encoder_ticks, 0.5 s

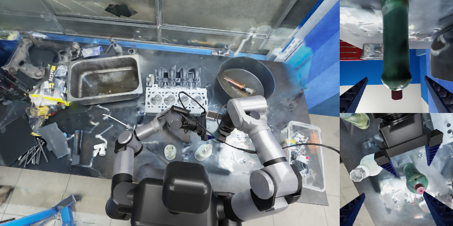R joints 8 -166 -22 -87 16 -81 34, 356 -204 317, -1 11 -99, 95 -30 -4, 103. L joints -72 26 -44 -82 94 51 -55, 408 -207 186, 3 -87 -50, 100 4 0, 103. Camera 62 36 1165, 39 3 -92, 10 -99 1
2141,160,1802,1058,2226,1131,2435,103,1225,2345,1546,1113,3121,2625,1420,103

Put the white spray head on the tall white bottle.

2088,172,1790,1007,2232,1134,2210,103,1225,2345,1546,1113,3121,2625,1420,103
